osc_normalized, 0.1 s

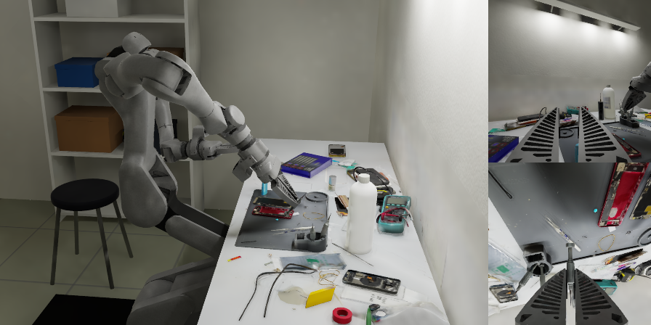R 522 -166 114, 62 9 -78, 12 97 21, 13. L 325 211 159, 92 -34 19, -34 -94 0, 34. Camera 524 -1771 824, -9 93 -34, 100 10 0

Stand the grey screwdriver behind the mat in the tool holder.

[0.072, -0.037, 0.005, -0.029, -0.090, 0.030, 0.86, 0.000, 0.000, 0.000, 0.000, 0.000, 0.000, 0.39]
